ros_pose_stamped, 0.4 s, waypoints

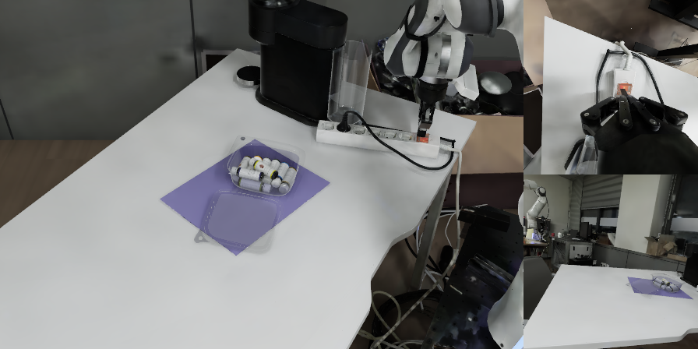R 358 -496 59, 0 0 -100, -29 96 0, 0. Camera 112 762 962, 38 -66 -65, -87 -50 0
pose: {position: {x: 0.3579, y: -0.4960, z: 0.0589}, orientation: {x: 0.148, y: -0.989, z: -0.002, w: 0.001}}
gripper: {position: 0.0002}

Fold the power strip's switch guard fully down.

pose: {position: {x: 0.3526, y: -0.4906, z: 0.0548}, orientation: {x: 0.150, y: -0.989, z: -0.003, w: 0.001}}
gripper: {position: 0.0003}
